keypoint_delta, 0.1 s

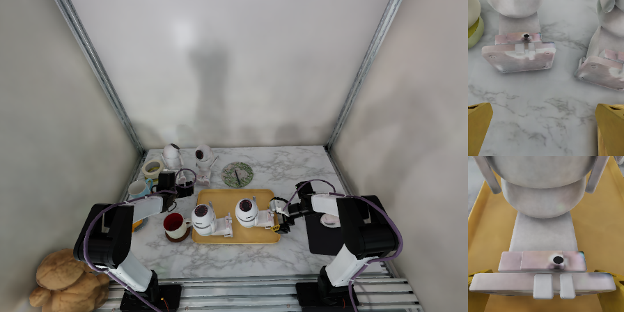R 142 791 388, -79 61 7, -2 -13 99, 88. L -281 765 535, -2 68 73, 99 -8 10, 91. Camera 841, -2 72 69, 100 2 0

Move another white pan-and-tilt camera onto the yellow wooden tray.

R499512484491471518489499437 L490512509481483525474475508
